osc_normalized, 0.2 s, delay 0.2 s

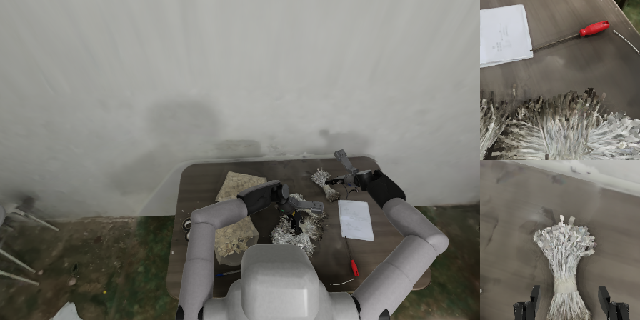R 619 -386 118, 55 16 -82, 28 -96 0, 66. L 395 -187 79, -19 -46 -87, -93 37 1, 34. Camera -91 80 1185, 63 0 -78, -3 -100 -3

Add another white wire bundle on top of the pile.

[0.000, 0.000, 0.000, 0.000, 0.000, 0.000, -0.86, 0.000, -0.001, 0.007, -0.001, 0.000, -0.004, -0.48]
